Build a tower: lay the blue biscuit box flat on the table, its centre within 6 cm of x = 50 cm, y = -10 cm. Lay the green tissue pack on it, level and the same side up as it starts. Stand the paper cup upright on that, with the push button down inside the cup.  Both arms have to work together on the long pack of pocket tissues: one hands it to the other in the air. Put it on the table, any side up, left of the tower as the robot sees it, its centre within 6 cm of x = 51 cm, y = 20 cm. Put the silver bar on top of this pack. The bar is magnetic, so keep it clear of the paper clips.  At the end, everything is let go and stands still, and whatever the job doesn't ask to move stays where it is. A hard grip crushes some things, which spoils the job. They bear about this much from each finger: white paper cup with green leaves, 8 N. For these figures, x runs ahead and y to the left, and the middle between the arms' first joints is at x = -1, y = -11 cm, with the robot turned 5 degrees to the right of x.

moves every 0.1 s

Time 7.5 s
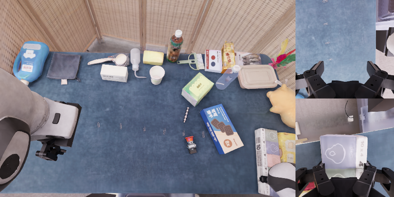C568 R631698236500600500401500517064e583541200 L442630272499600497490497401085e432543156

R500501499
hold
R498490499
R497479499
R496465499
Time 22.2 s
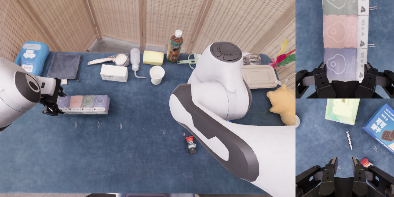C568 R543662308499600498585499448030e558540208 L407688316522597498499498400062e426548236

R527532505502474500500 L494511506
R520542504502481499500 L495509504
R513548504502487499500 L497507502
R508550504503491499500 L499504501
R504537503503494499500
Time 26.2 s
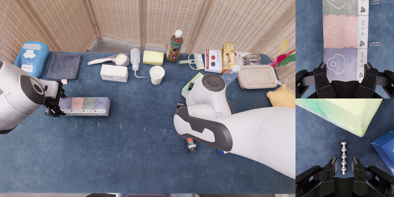C568 R550699308500600499595500468030e562553230 L407694315522598499499499400062e426550239

R500509502 L497516506
R500506502 L497513506
R500505502 L497510507
R500503501 L497509507
R500501501 L497508507
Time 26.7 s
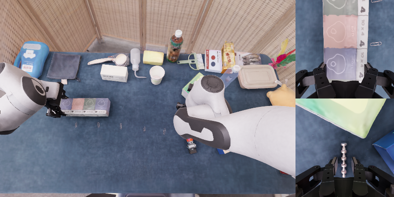C568 R550701308500600499595500468030e562554232 L407696315522598499499499400062e425551241

R500500501501501500472 L496508507501501501523
R500500501501501500472 L497508506500501501523
R500500501501500500476 L498506506500501501523
R500500500500500500486 L498504505500501500513
R500500499500500500492 L499503503
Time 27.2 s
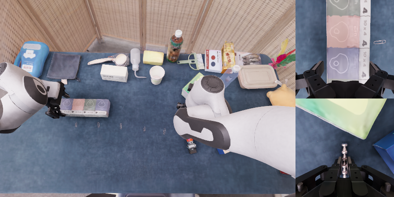C568 R550701309500600500595500468010e562554232 L406697317521598500498500400085e425552242

R500500499500500500492 L499502500
R500500499500500500492
hold
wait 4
R500493499 L499489499
R500485499 L497479499
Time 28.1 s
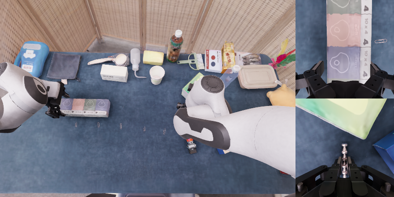C568 R550701309500600500595500468010e562554231 L405698317521598500498500400085e425552242

R500468499 L493461499
R500452499 L490445497
R495434497 L481434489499500502500
R490422495 L474429481499499504500
R478432493498501501490 L470442470498499506500
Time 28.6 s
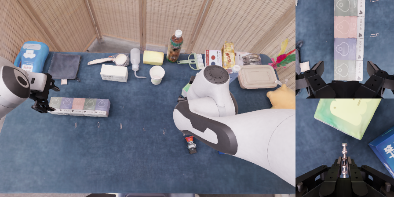C568 R549688311501600501594499467010e561549224 L400683319520598501497502400085e425547234

R468448492 L469457461498498507500
R461464492498501502490 L472471455497498507500
R455480493497502502490 L474480453497498507500
R451489495497503501490 L475482454497499507500
R450493498497503501490 L474481455498499508500
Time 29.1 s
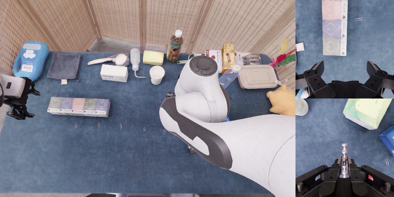C568 R535675311501600502594500466010e557544216 L387671309512599501497501400085e424541222

R463495499497503501490 L483485465498499506500
R464497501497503501490 L485485468499498506500
R463498503497503501490 L486486470499498506500
R457498504497503500490 L483486468499498506500
R466498503497502500490 L488489474500498505500
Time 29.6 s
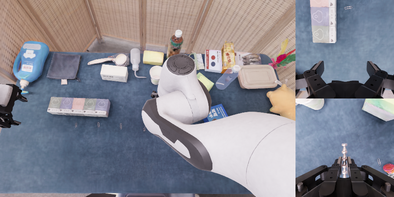C568 R518674311500600502592501462010e553545218 L377666299505600500497500400085e424538214

R464498503 L491491476500498504500
R462498504498502500490 L493492479500499504500
R457498505498502499490 L493493480500499504500
R466498504 L496494483500499504500
R464498503497502499490 L498496486500498503500
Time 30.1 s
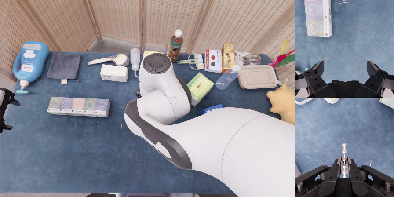C568 R504674311500600502592501460010e549548222 L374664295502600500497500400085e424537210

R462498504497502500490 L501497489500498503500
R457498505498503500490 L502498490
R466498504 L502499491
R464498504497502499490 L502499491
R462498504497502499490 L502498493
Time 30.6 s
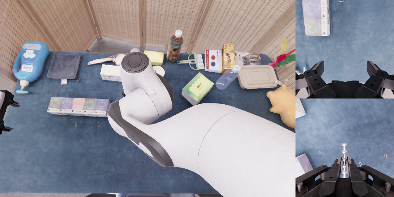C568 R490674312499600502590502457010e545551225 L374664293500600499498499400085e424537208

R456497506497502499490 L502498495
R465498505 L502498498
R463498505498502499490
R461498505498502499490
R456498506498502499490 L500501502
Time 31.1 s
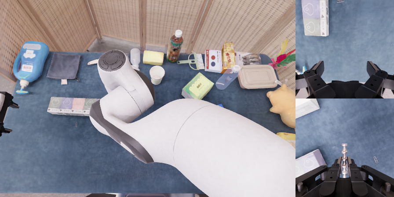C568 R476674313499600502589501455010e539555229 L374663292500600500499500400085e425536206

R466498505 L499502502
R464498505498502499490 L499502501
R462498506497502499490 L499502501
R456497507498503499490 L499502501
R465497506498502499490 L499502501
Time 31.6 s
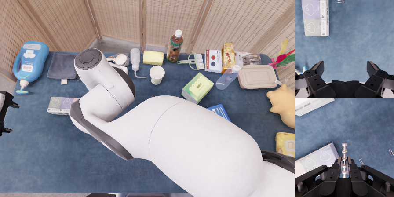C568 R461674314499600502588501452010e533560232 L374663292500600500499500400085e425536206

R463498506 L499502501
R462499506498502499490 L499502501
R457498508498503499490 L499501501
R467498507498502499490
R465502507
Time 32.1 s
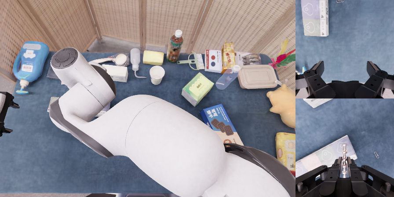C568 R448675314499600502587502451010e527566234 L374663292500600500499500400085e425536206

R463505507498502499490
R460507508498502499490
R467506507
R471508507
R476509507
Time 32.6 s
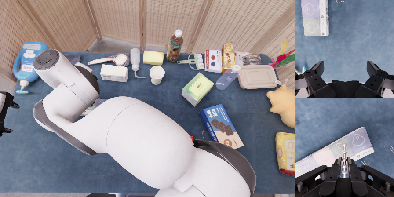C568 R434678315499600501586501449010e519576237 L374663292500600500499500400085e425537207

R479509507
R481508506
R484506505
R489502505
R491500504
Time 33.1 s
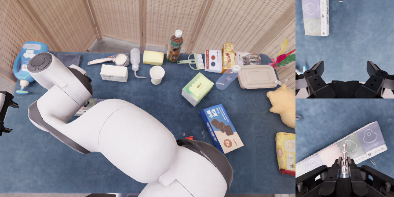C568 R428683315499600501586501449010e514584238 L374663293499600500499500400085e425537207

R493500504
R493500503
R493501503
R492501502
R495500502
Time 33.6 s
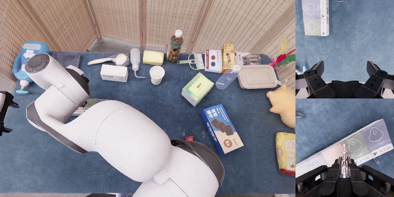C568 R426684316499600501586501449010e512587239 L374663293499600500499500400085e425537207

R497498502
R499496502
R501495502
R501494502
R501495501
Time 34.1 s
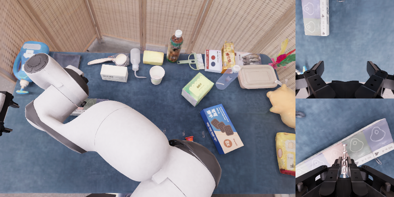C568 R425685316500600501586501449010e511588239 L374663293499600500499500400085e425537207

R500496501
R499498500
hold
hold
hold
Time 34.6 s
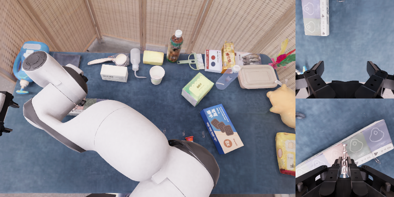C568 R425684316501600500586500448010e511589239 L374663293499600500499500400085e425537207

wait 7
R502502500
R501506500
R501509500
R501512501
R501512501
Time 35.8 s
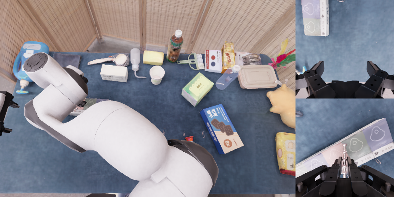C568 R425686316501600499586499449010e511590239 L374663292500600500499500400085e425537207

R500510502
R499508503
R499506504
R498504504501500501516
R498503505502500501516
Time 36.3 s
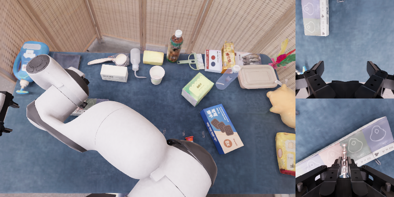C568 R425688315502600498586498449015e511591239 L374663292500600500499500400085e425537207

R498502505502500501515
R498502504502500501506
R498502504
R498503504
R499503503
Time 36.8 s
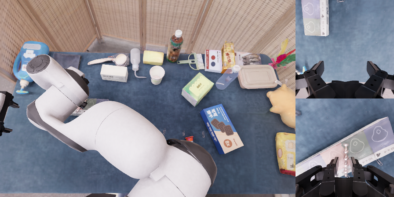C568 R425688316501600499586499449026e511591240 L374663292500600500499500400085e425537207

R500502502
hold
hold
hold
R500488500
R500476499
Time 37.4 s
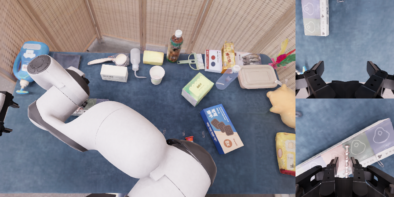C568 R425688317500600500586500449026e511591239 L374663292500600500499500400085e425537207

R505463497500502500500 L510501502501502499460
R511452493499503499500 L521501504501504499460
R515450489498504499500 L528501505501505499460
R530462481497509498500 L539502506501506499460
R542476474496513499500 L546502505502506498460
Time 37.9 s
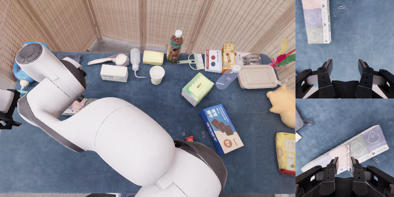C568 R426674319499600503584503446026e513584238 L381663295500600499492499400047e426536207

R553488468495516499500 L551502504502506498460
R546494471496514499500 L541501502502504499460
R548496469497514499500 L541501502503504499468
R549496468498515500500 L542501503503504499478
R552496466498517500500 L546502504504505499487
